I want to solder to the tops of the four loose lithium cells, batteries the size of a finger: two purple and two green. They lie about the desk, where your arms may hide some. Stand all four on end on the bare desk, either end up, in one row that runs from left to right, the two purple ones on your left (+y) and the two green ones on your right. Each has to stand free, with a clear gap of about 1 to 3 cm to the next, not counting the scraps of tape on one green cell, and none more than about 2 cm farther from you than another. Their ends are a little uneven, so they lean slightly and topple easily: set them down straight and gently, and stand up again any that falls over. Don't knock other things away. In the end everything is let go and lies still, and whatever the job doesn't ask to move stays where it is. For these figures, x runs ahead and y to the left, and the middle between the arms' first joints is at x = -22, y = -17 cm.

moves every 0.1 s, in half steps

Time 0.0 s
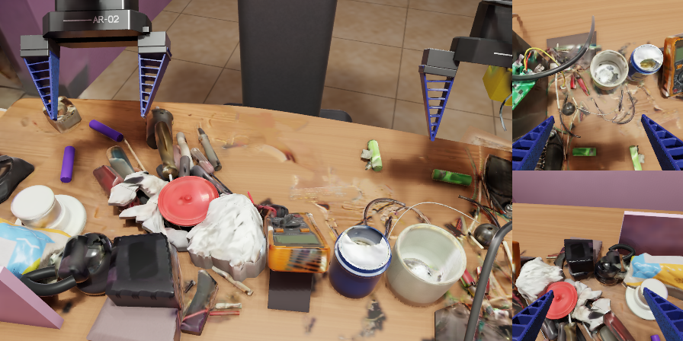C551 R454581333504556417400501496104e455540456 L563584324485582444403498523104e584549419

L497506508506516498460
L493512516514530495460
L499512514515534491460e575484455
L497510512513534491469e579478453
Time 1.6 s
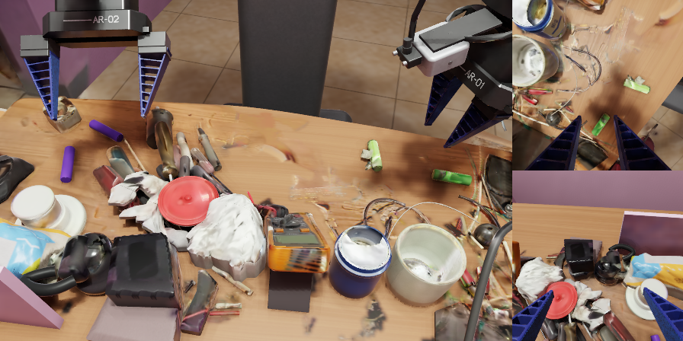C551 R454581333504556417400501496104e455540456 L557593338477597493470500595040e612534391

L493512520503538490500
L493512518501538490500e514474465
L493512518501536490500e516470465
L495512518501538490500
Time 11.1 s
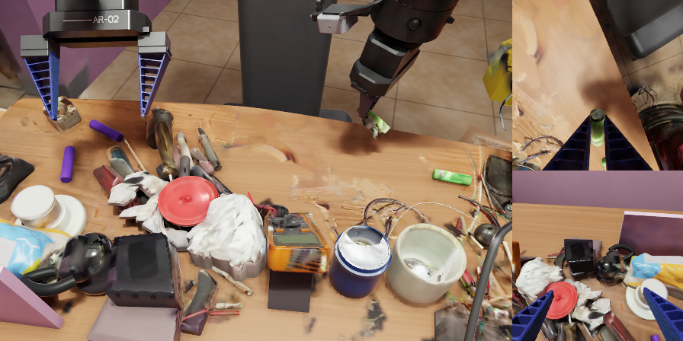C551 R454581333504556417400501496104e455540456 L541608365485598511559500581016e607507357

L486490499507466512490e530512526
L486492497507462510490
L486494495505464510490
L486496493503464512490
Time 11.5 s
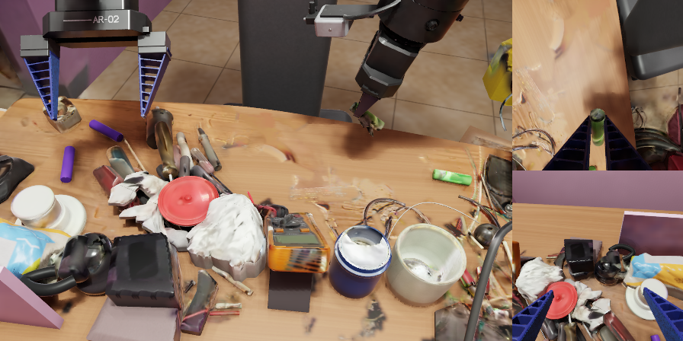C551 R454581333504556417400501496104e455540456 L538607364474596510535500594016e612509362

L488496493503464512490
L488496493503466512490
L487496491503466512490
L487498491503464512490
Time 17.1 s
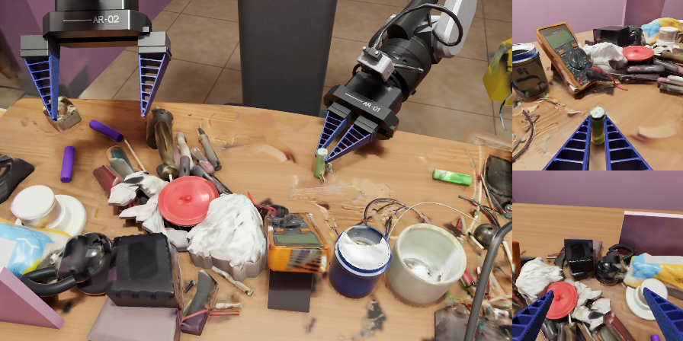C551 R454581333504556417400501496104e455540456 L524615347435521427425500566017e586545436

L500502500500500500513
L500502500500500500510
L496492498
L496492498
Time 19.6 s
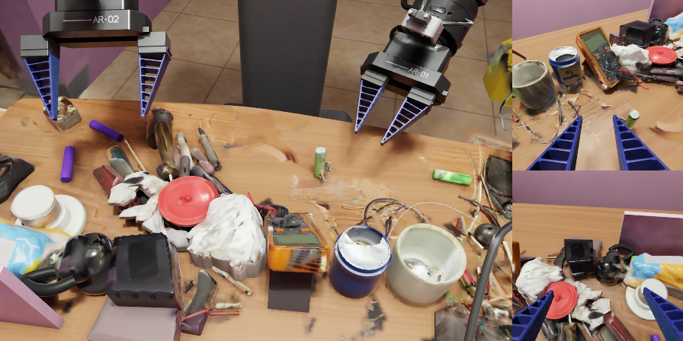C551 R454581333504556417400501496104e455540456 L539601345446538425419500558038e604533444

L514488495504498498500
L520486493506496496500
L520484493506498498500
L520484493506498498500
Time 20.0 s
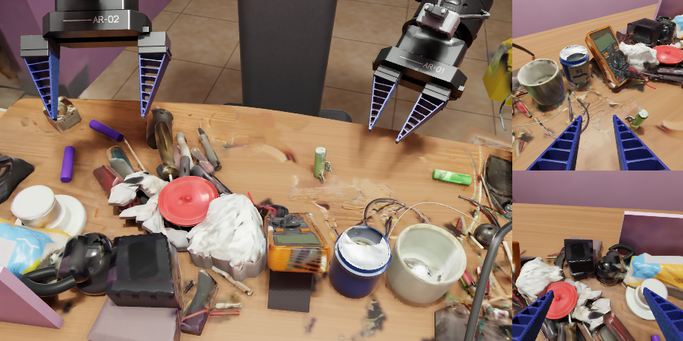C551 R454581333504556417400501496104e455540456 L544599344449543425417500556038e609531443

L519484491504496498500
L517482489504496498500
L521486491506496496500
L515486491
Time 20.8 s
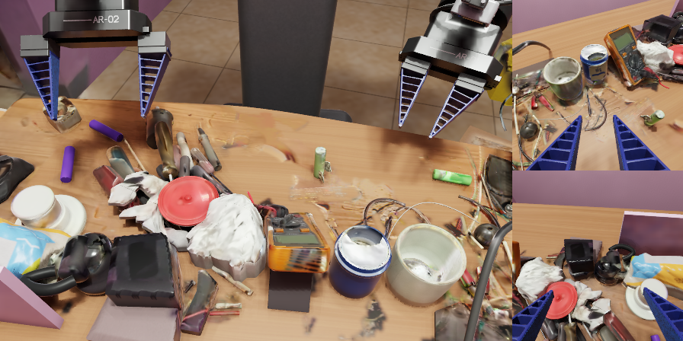C551 R454581333504556417400501496104e455540456 L552593340455550426415500552038e619525438

L523484487504496496500
L521484489504496496500
L521484489506496498500
L517486489
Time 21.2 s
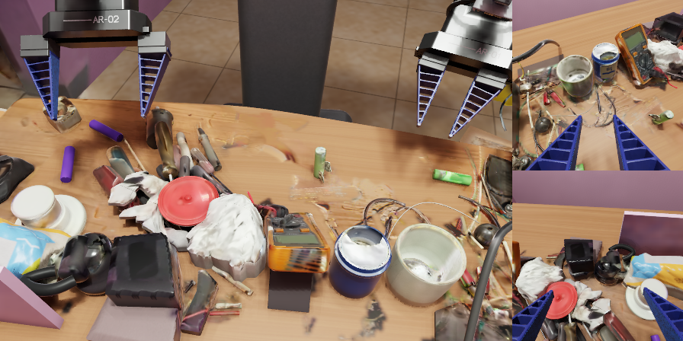C551 R454581333504556417400501496104e455540456 L557591338458554427413500549038e623522435

L513486489502498498500
L516488493504498498500
L513488491504498498500
L513490491e508492496
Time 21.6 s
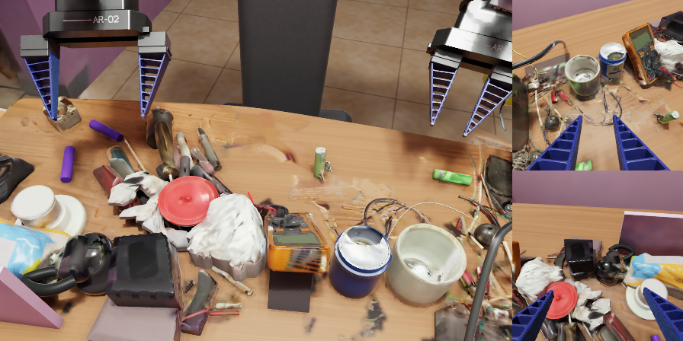C551 R454581333504556417400501496104e455540456 L560589336460556428412500548038e626519432

L510490493502498500500e506494498
L512492495
L510492495502498498500
L510494495
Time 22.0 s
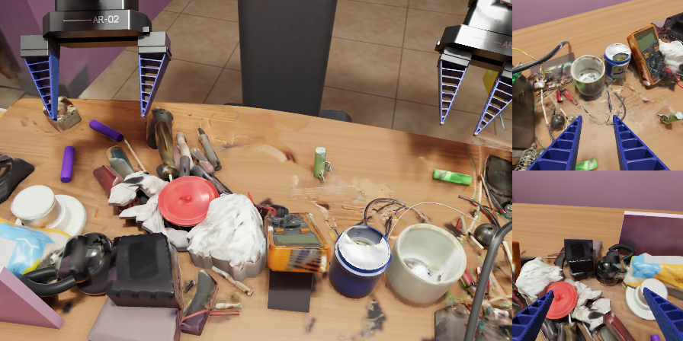C551 R454581333504556417400501496104e455540456 L562587335462558428412500547038e627518431

L508494496502500500500
L508494496
L508492496502498498500
L506494496
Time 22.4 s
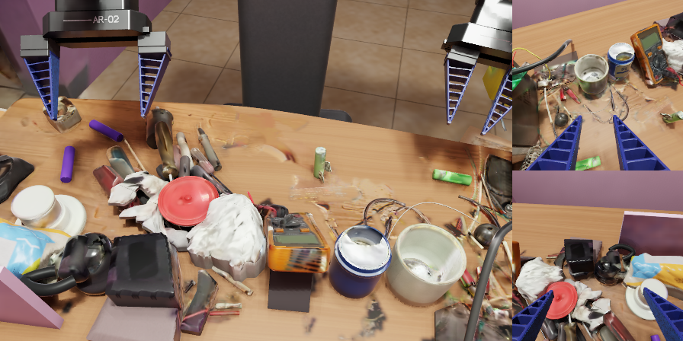C551 R454581333504556417400501496104e455540456 L564587335463559428411500546038e629517430

L504494496
L508494496502500500500
L508494496
L506494494502498498500
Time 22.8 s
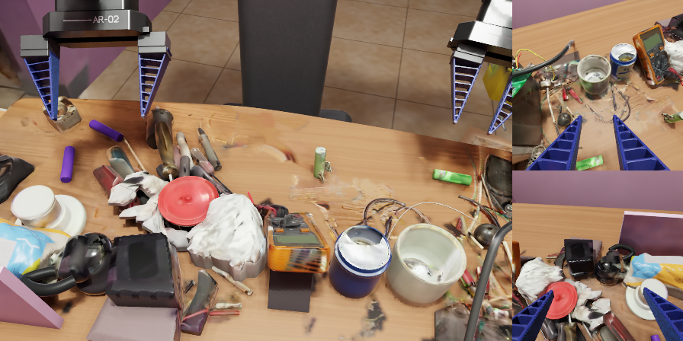C551 R454581333504556417400501496104e455540456 L565586334463560429411500546038e630515428

L506494496
L504492496
L508494498
L504496498
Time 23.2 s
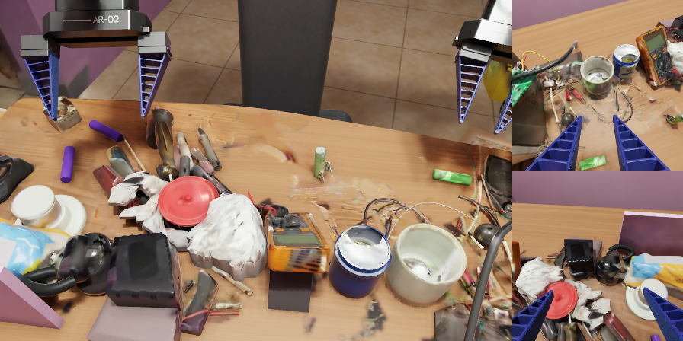C551 R454581333504556417400501496104e454540456 L566585333464561429411500545038e631514427

hold
hold
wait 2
R486514505516496501460
R475530512532492502460
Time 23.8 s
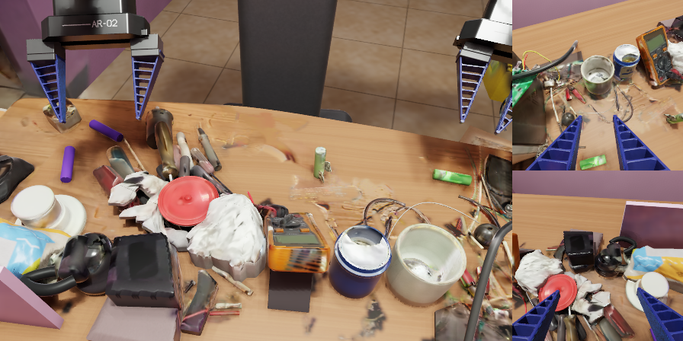C551 R453584335506563423400502494080e450541453 L566585333464561429411500545038e631514427

R464526508534492504460
R464530508534494504470e416502433
R464530508534494506483e422498431
R467532510537492508494
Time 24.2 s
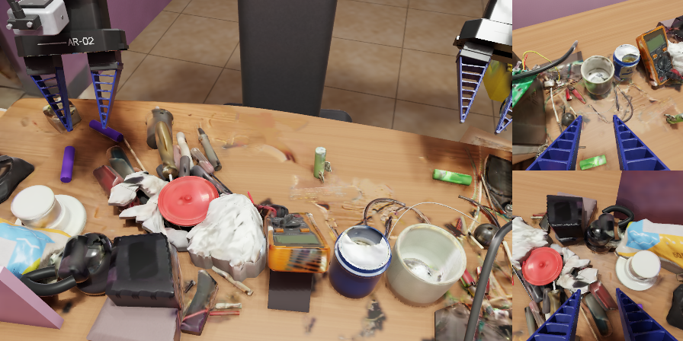C551 R446591338507582443401501489042e436542439 L566585333464561429411500545038e631514427

R466532508536494506500
R464532508536494506500
R465532510536496506500
R465532510536498506500
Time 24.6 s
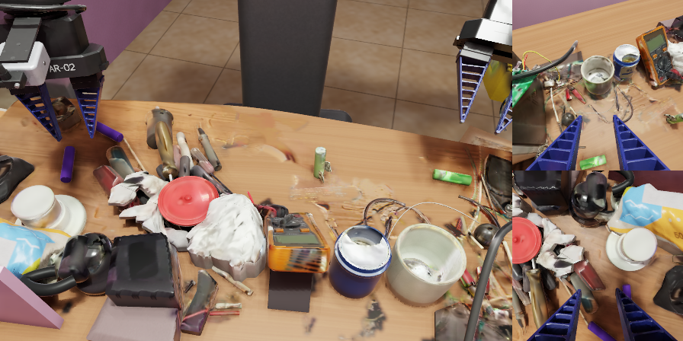C551 R439598341506594467401501486041e429541423 L566585333464561429411500545038e631514427

R469532512536498506500
R467532512537498508500
R467532512537498508500e471470424
R467532512538498506500e473464422
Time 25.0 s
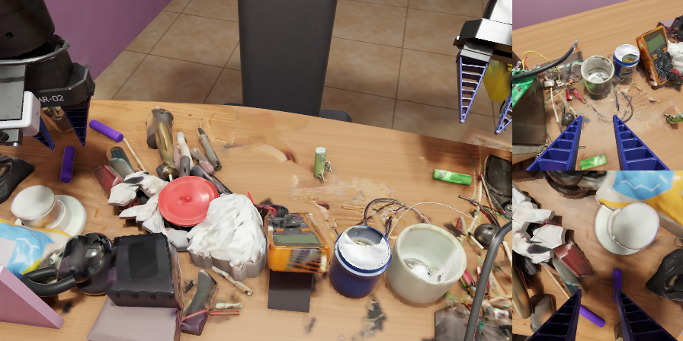C551 R433605343502600494401501484041e425537408 L566585333464561429411500545038e631514427

R475520510522500505500
R482516507518502503500
R479520511524500504500
R482520507524500504500e495472446
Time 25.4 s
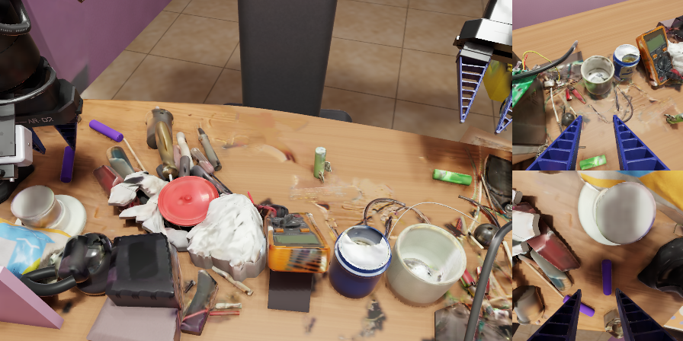C551 R428608345499600508401500484041e425534399 L566585333464561429411500545038e631514427

R492512504512500501500e486474469
R482508505510500503500
R486510507512502503500
R492510504512502503500
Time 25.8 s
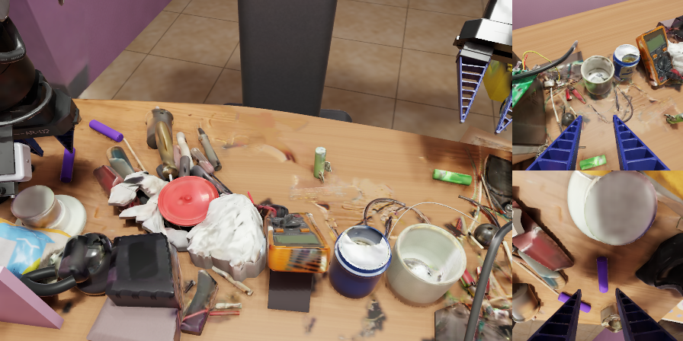C551 R426611346497598519401500485041e424530392 L566585333464561429411500545038e631514427

R494510504510500501500e500482472
R494508504510500501500e498480472
R484506505510500503500
R488508503510500501500
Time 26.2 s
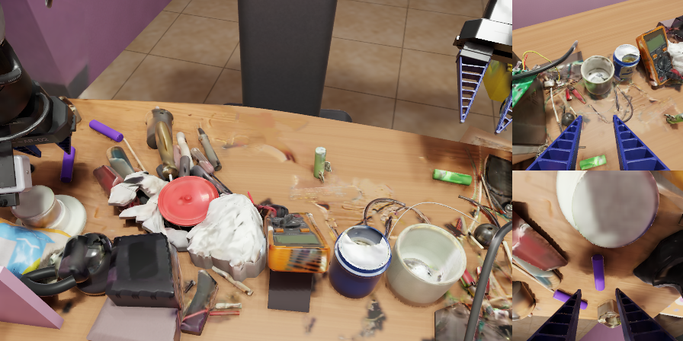C551 R424612347496597525401500485041e425527387 L566585333464561429411500545038e631514427

R496506502506500502500
hold
hold
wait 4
R502520498
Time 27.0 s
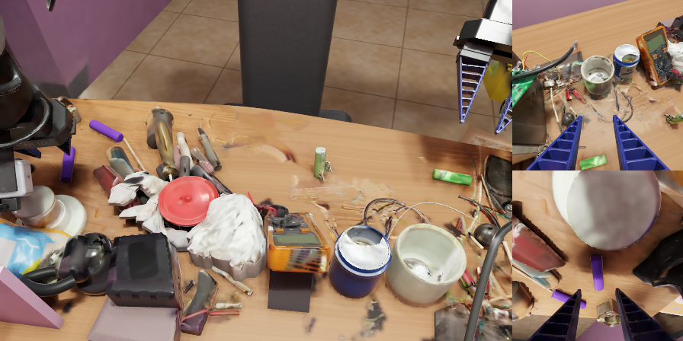C551 R424614347496596527401500485041e427527385 L566585333464561429411500545038e631514427

R502534498500496500500
R502534502
R498528500500496500500
R500522500
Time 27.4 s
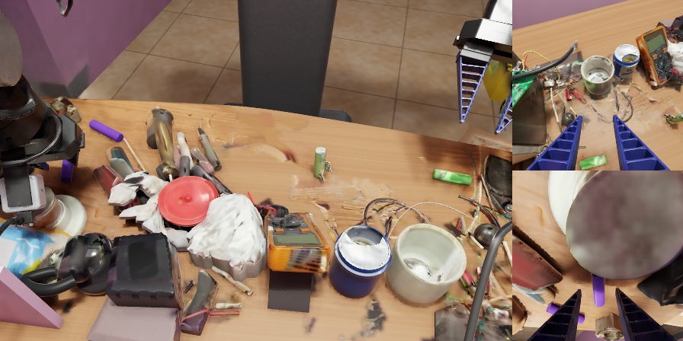C551 R424620347495596527402500482041e430528383 L566585333464561429411500545038e631514427

R500518500
R500514500
R498512500500498500500
R498512500
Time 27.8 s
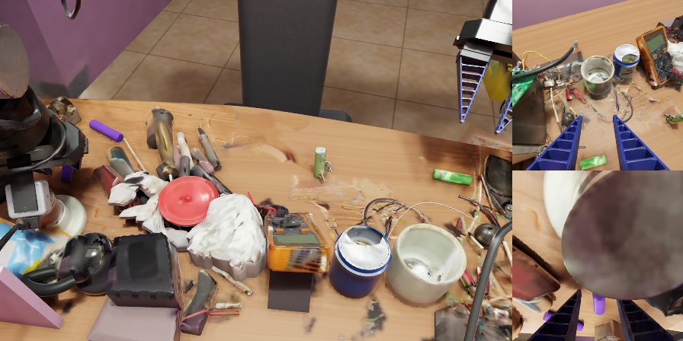C551 R424623347495596527402500481041e431528382 L566585333464561429411500545038e631514427

R500512500
R500512500500498500500
R500508500
hold
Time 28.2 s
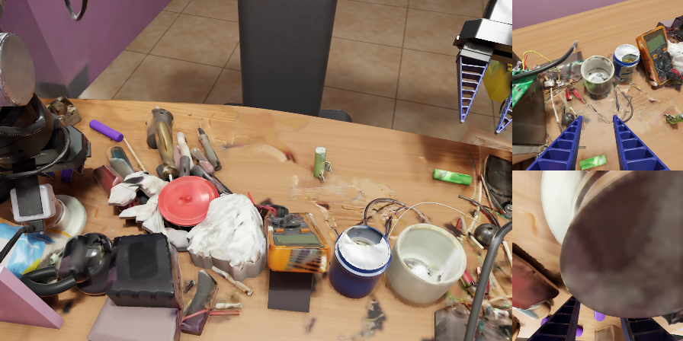C551 R425625347495596527402500480041e433528381 L566585333464561429411500545038e631514427

hold
hold
R500500498500500500460
R500500498500500500460
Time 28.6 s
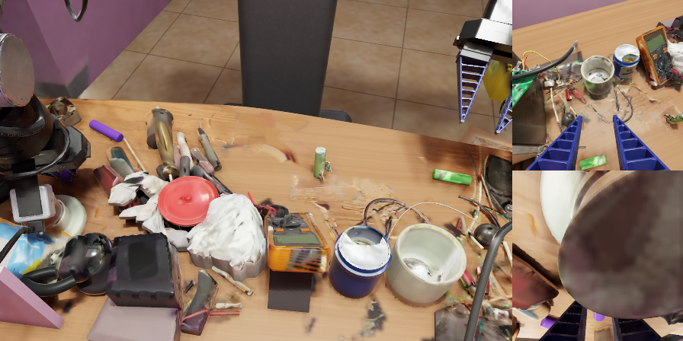C551 R424625347494596527402500480021e432528381 L566585333464561429411500545038e631514427

R500500500500500500475
R500500500500500500485
R500500500500500500485
R500500500500500500485
R500466500490500497490
R500432498478500495490
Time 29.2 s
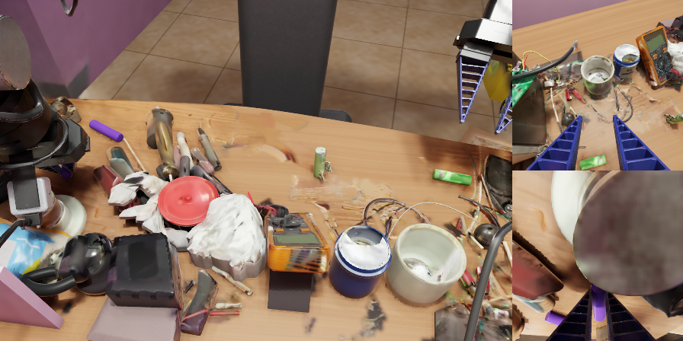C551 R425623347496597525402501481016e430529384 L566585333464561429411500545038e631514427

R512428497476490496490
R538442496482482495490
R548448497486480495490
R544446497486480495490e463480524
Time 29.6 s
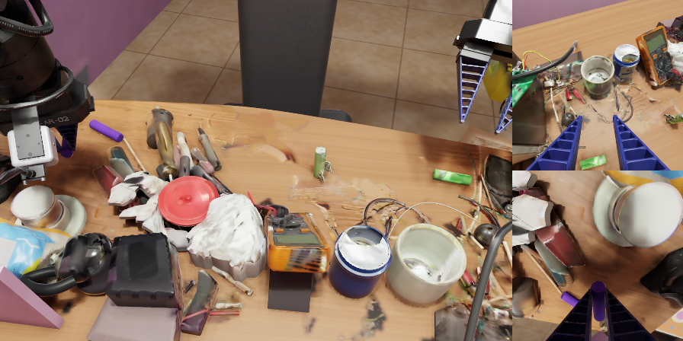C551 R432608346498600509405501470016e419529397 L566585333464561429411500545038e631514427

R548450497486480495490e463474518
R548454497486480495490
R556460501486480493490
R556464501486480495490
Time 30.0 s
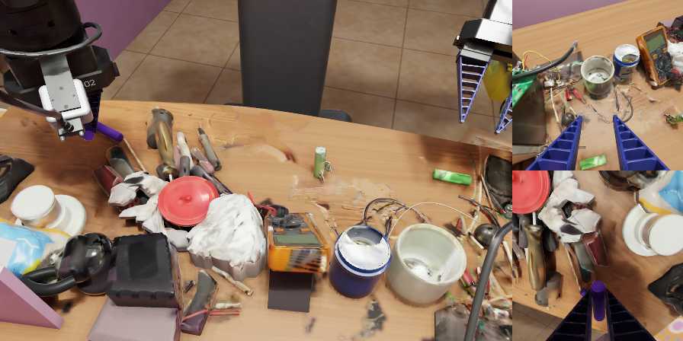C551 R441600346501600500409501458016e415526400 L566585333464561429411500545038e631514427

R560470498486480493490e484484503
R562476500486482493490e484482499
R562482500486482493490
R566486500485482491490
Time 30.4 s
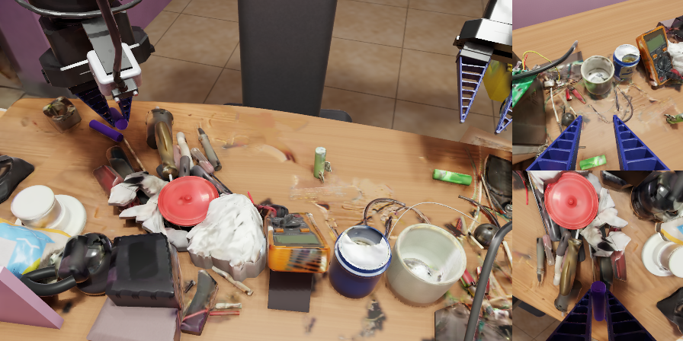C551 R456595346508599489416500445016e413524400 L566585333464561429411500545038e631514427

R568492500485482491490
R572496502485482489490
R572500502487484487490
R570500502487484489490e508512503
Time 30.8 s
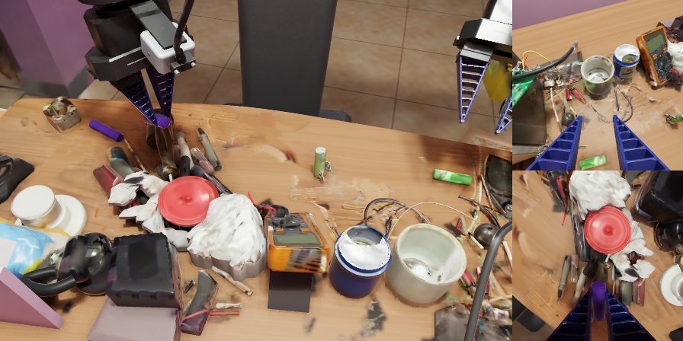C551 R470594345518596480424500435016e415528402 L566585333464561429411500545038e631514427

R570498502487484489490e510512505
R570498502487484487490
R570500502487486485490
R570500504487488485490
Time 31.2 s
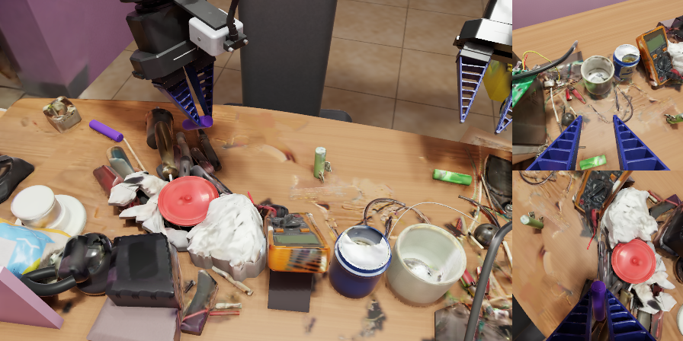C551 R485594345529592473431500428016e418531404 L566585333464561429411500545038e631514427

R570498504487488485490
R570498504487486485490
R568500502487488483490
R568500502487490483490
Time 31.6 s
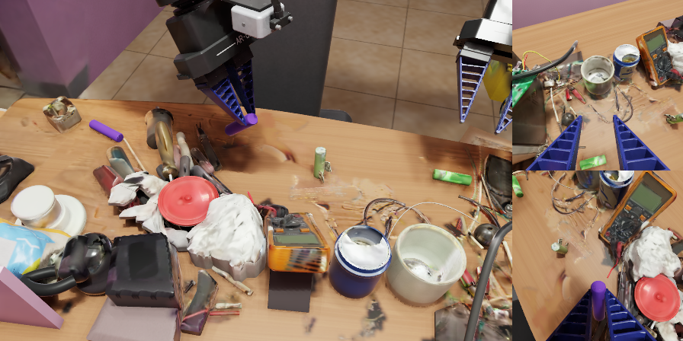C551 R500594345543584467438500422016e421534407 L566585333464561429411500545038e631514427

R568502502487490483490
R568500504489490483490
R566502504489492483490
R568502502489492483490
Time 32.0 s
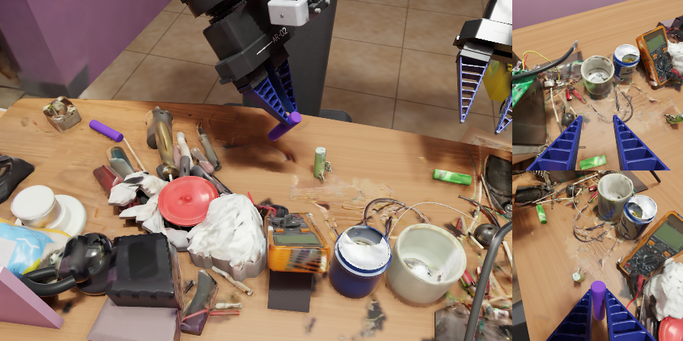C551 R513593345554575462443500418016e425538410 L566585333464561429411500545038e631514427

R566502504489492483490
R566500500489492481490
R566504502489492481490
R566506502489494481490e533520518
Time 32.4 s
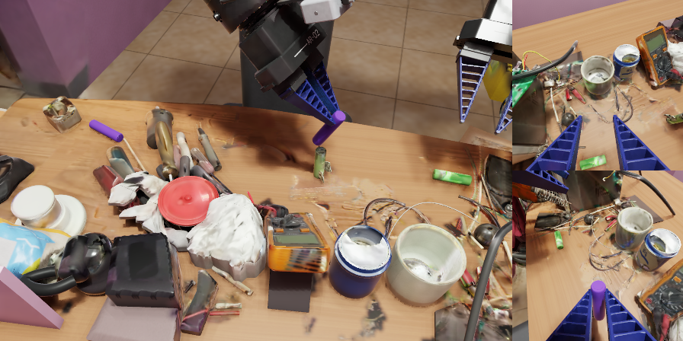C551 R529593345568561460449500414016e430541412 L566585333464561429411500545038e631514427

R566510504491494481490e535520514
R564512502491494481490
R562518500491494483490
R562524498491494483490
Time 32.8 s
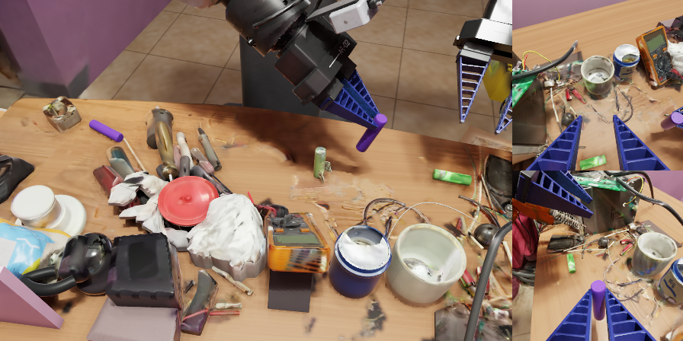C551 R543595345578547459453500412016e437544413 L566585333464561429411500545038e631514427

R558532496491494481490
R552540497491492481490
R528530498496496492490
R518532497496496494490
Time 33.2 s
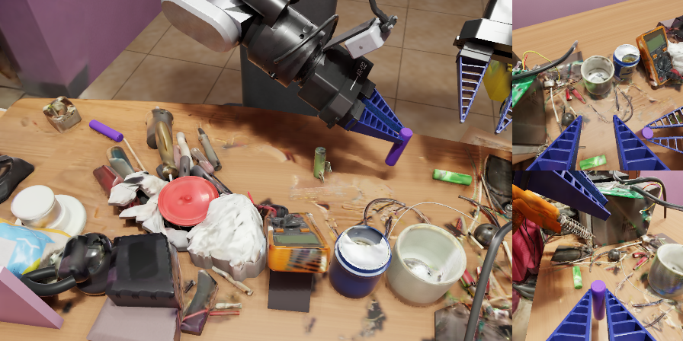C551 R553600345584535460457501410016e442544405 L566585333464561429411500545038e631514427

R524532497493496486490
R518540497494494492490
R512526499498496496490
R504520498
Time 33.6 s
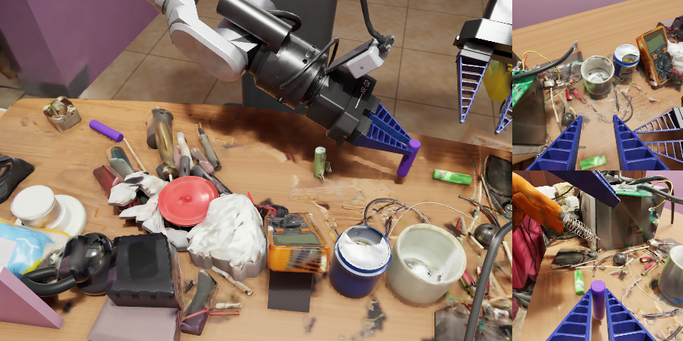C551 R556606344587528461459501409016e446543396 L566585333464561429411500545038e631514427

R500522500
R500522498
R500516498
R498512498
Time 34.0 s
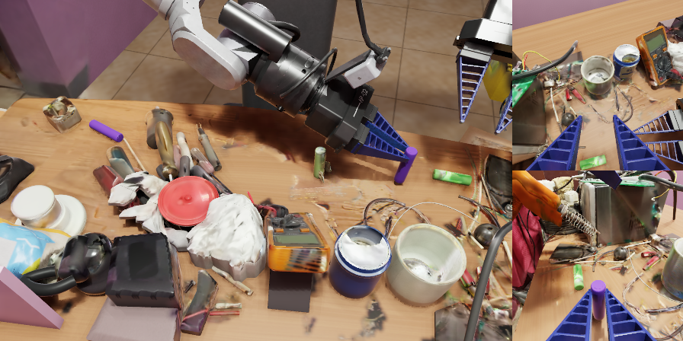C551 R556610344587529461459501409016e448543395 L566585333464561429411500545038e631514427

R500512498
R500512498
R500512500
R500510498
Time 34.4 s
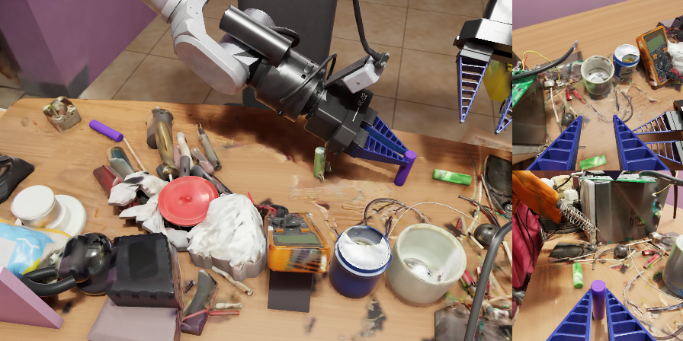C551 R556611344588528461459501409016e450543394 L566585333464561429411500545038e631514427

R498510500
R496508500
R494508500
R494508500
R494508500
R494508500
R496508500
R496508500
R496508500
R494508500
R494508500
R494508500
R494506500
R498504500
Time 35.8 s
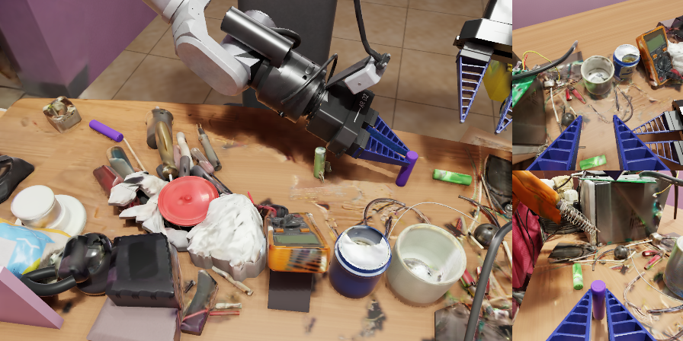C551 R557611344588528461459501409016e451543394 L566585333464561429411500545038e631514427

R500502500
hold
hold
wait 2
R498502500500500500514
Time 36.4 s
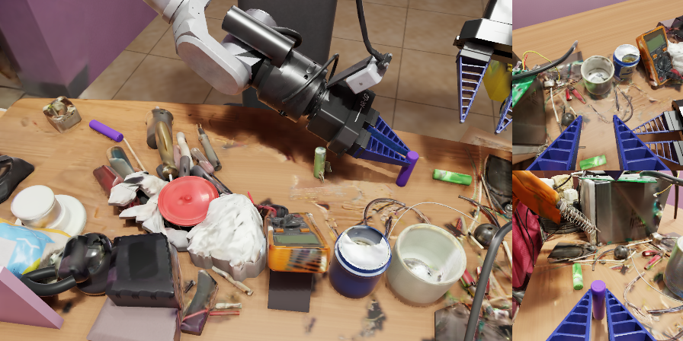C551 R557611344588528461459501409017e451543394 L566585333464561429411500545038e631514427

R498502500500500500514
R500500500500500500511
R506492498
R504492498
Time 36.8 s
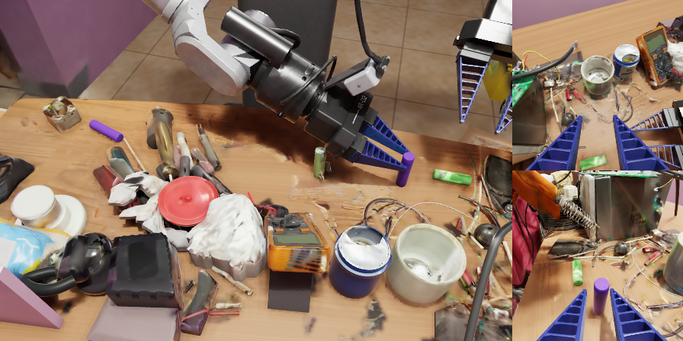C551 R556612344587529461459501409029e451543394 L566585333464561429411500545038e631514427

R504494498
R504496500
R502496500
hold
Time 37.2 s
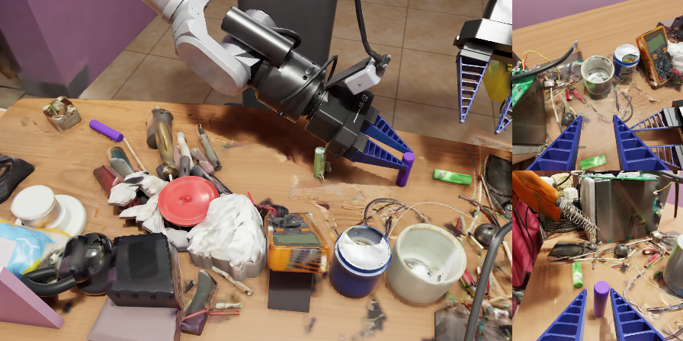C551 R557612344588528461459501409029e450543394 L566585333464561429411500545038e631514427

hold
hold
hold
R484484507507500516511
R467466514514500531511
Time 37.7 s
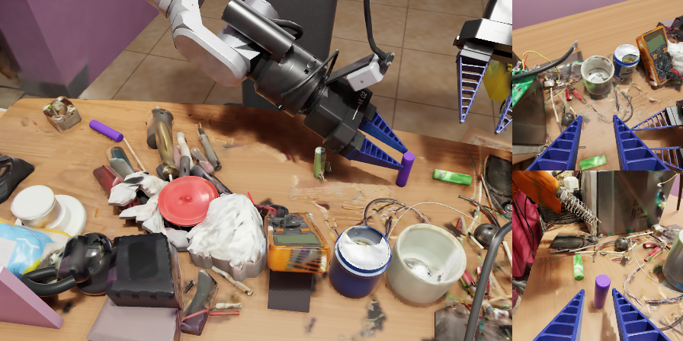C551 R554612346584539463460500408036e447543397 L566585333464561429411500545038e631514427

R463458510514496529506
R458472507514490529500
R454488505512490531500
R458490505510490533500
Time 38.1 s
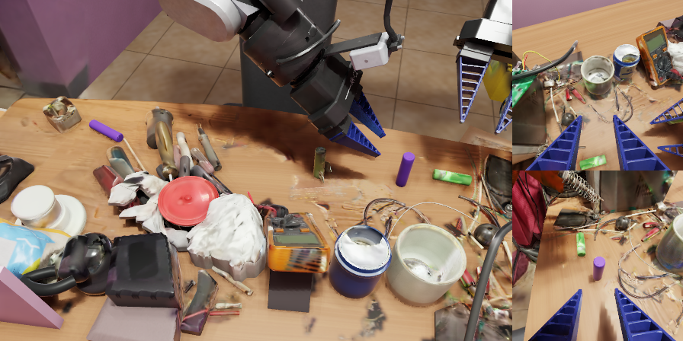C551 R546608348576558472465501406039e440543401 L566585333464561429411500545038e631514427

R458492507512500533500
R456492505512508533500
R461490510512518527500
R462490508509524523500
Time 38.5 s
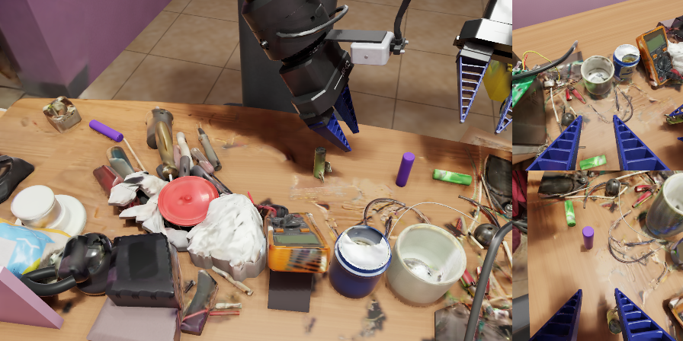C551 R535607350555579474457500410039e442543400 L566585333464561429411500545038e631514427

R463494512511528519500
R461494510509532515500
R459496511509536511500
R461498512508536507500
